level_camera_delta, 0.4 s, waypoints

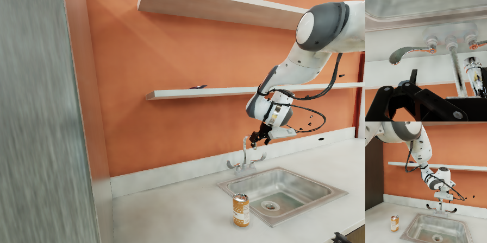R 410 294 966, -14 85 50, -96 1 -28, 87. Camera 591, -1 13 99, 100 6 0

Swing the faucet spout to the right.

R531500528508479504500
